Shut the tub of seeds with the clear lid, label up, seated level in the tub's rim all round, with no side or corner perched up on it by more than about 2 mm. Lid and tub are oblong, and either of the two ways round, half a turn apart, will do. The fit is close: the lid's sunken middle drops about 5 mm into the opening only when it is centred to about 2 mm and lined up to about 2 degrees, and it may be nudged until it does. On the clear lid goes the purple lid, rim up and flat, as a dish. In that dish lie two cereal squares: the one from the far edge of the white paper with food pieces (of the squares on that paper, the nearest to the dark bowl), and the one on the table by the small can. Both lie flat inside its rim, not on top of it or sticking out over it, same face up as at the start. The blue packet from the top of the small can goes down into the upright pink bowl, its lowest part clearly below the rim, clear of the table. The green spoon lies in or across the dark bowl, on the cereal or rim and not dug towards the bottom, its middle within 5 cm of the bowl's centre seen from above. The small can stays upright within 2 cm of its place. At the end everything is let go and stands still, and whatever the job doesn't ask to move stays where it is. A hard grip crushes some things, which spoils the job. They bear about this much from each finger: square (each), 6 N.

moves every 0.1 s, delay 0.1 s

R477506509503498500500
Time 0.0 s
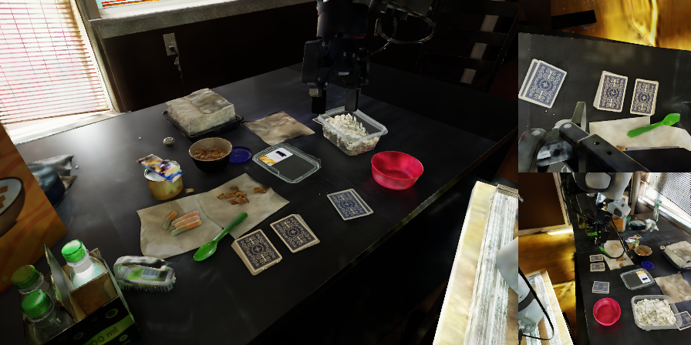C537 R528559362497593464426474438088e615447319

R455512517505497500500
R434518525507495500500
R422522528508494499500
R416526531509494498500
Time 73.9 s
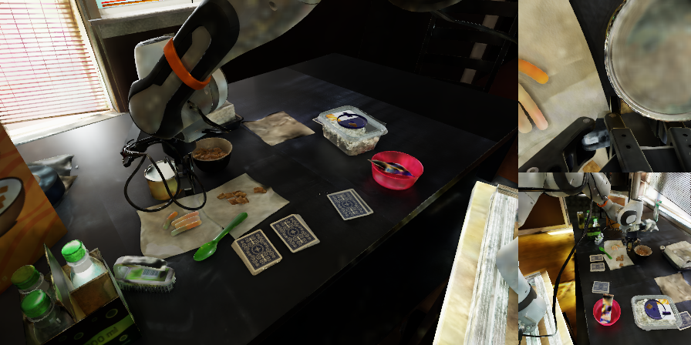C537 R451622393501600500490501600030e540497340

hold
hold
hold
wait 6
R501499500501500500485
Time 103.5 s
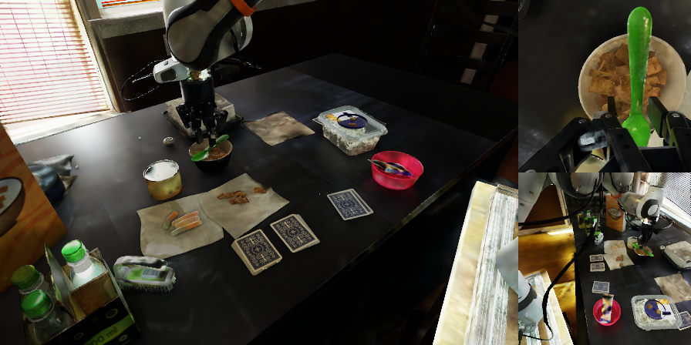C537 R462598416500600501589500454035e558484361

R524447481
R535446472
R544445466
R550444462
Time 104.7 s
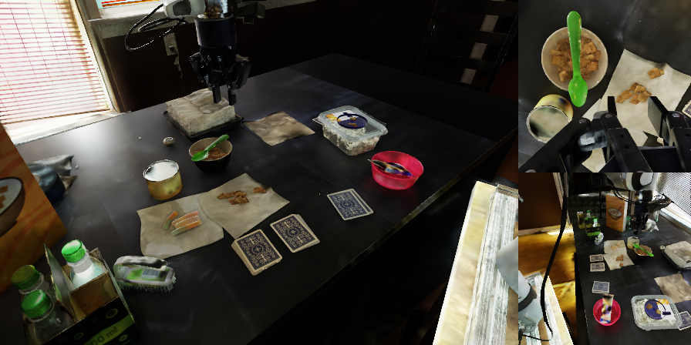C537 R478569405502600501589499454035e575462348

R502498496
R501497498
R500498499
hold
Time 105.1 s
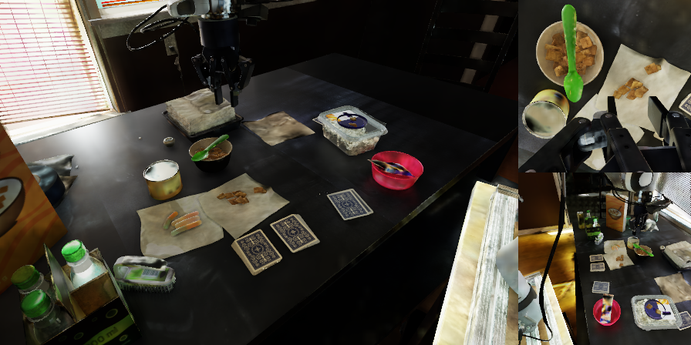C537 R479569404500600499589499454035e576461348

hold
hold
R499501501
hold
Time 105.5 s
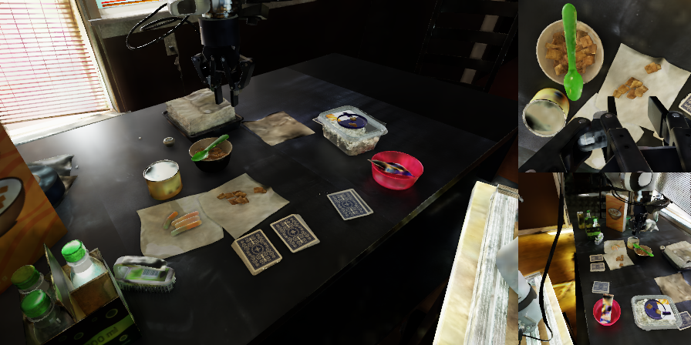C537 R479569403500600500589500455035e576460348

hold
hold
hold
hold
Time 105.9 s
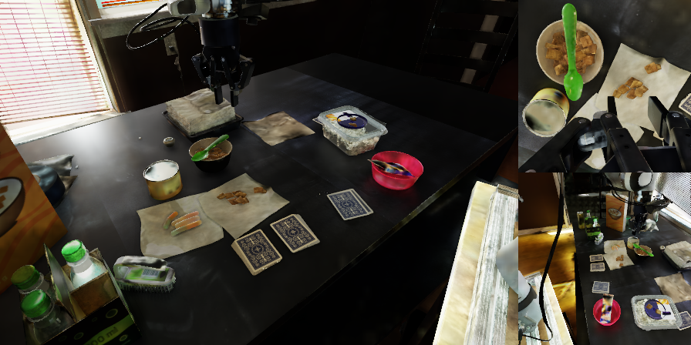C537 R479569403500600500589500455035e576460348

hold
hold
hold
hold
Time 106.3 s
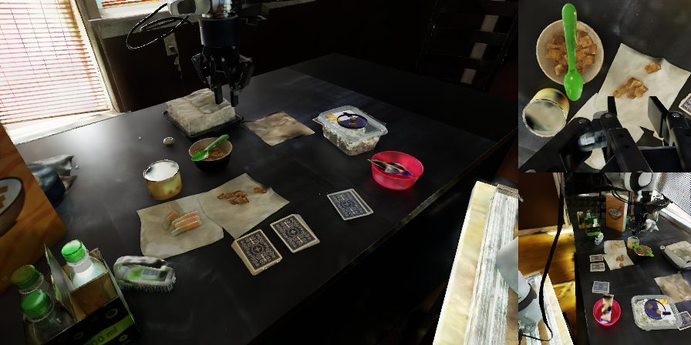C537 R479569403500600500589500455035e576460348

hold
hold
hold
hold
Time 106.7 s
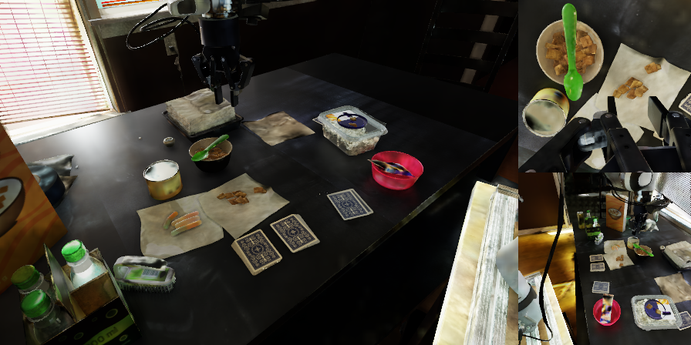C537 R479569403500600500589500455035e576460348

done
